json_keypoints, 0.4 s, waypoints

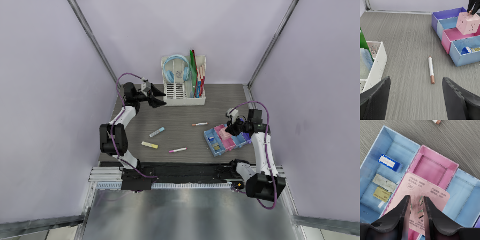R 227 -257 175, 49 56 -66, 76 -65 0, 16. L 379 124 290, 8 -100 1, -100 -8 0, 58. Camera -167 10 966, 50 2 -86, 0 -100 -3
{"right": {"points": [168.4, -324.6, 254.4, 213.6, -245.2, 174.6, 240.7, -268.6, 174.7]}, "left": {"points": [370.0, 243.6, 289.7, 340.5, 120.9, 290.3, 418.0, 126.9, 290.6]}}

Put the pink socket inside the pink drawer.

{"right": {"points": [168.3, -323.5, 248.2, 217.9, -252.6, 164.5, 232.7, -266.0, 164.2]}, "left": {"points": [366.3, 232.2, 292.3, 334.6, 110.2, 293.8, 411.6, 114.6, 291.8]}}
